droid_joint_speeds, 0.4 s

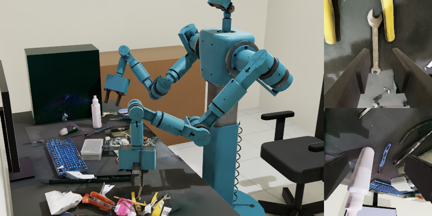R joints 151 -115 118 100 -29 -128 -63, 502 -388 132, 37 23 -90, -61 79 -5, 72. L joints -129 -100 99 -76 2 116 -78, 571 369 48, 0 0 -100, 91 -40 0, 28. Camera 939 1681 863, -32 -88 -34, -94 34 0

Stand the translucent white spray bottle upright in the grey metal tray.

[-0.65, -0.01, -0.74, 0.27, 0.22, 0.79, 1.73, 0.00, 0.01, 0.02, 0.02, -0.01, -0.01, 0.00, -0.01, 0.61]
